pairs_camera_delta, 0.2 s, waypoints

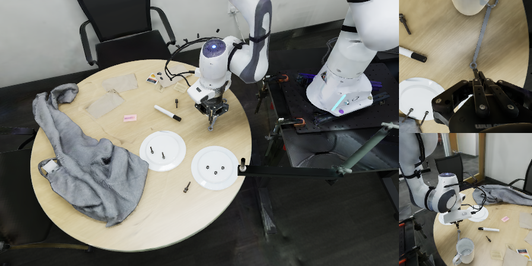R 47 -63 1030, 1 54 84, 98 14 -10, 7. Camera 925, 0 -53 -85

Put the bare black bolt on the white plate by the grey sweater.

position x=-54 y=+13 z=-9 rotation rx=+0.4 ry=+3.9 rz=+6.9 grip=-6
